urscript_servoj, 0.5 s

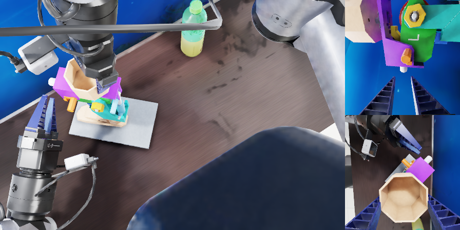R joints -103 -38 69 -69 -106 84 -126, 436 7 300, -4 31 -95, 100 4 -3, 75. L joints -7 20 -8 -83 145 39 -57, 474 108 212, 73 -66 18, 10 -15 -98, 33. Camera 136 6 878, 25 -15 -96, -52 -85 0
servoj([-1.7947, -0.6619, 1.1960, -1.2009, -1.8430, 1.4728, -2.2061]) # right
rq_move(70) # right
servoj([-0.1170, 0.3429, -0.1444, -1.4572, 2.5268, 0.6754, -0.9881]) # left
rq_move(174) # left

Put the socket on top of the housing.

servoj([-1.7982, -0.6352, 1.2021, -1.1408, -1.8487, 1.4988, -2.2356]) # right
rq_move(171) # right
rq_move(170) # left
